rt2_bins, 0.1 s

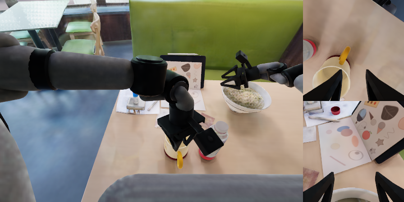R 613 -272 138, 32 77 -56, 92 -38 0, 57. L 266 -19 185, -24 -8 -97, -48 88 5, 33. Base. Camera 64 60 565, 70 0 -72, 0 -100 0

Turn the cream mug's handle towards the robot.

0 128 128 128 128 128 128 92 128 128 128 128 128 128 158 128 128 128
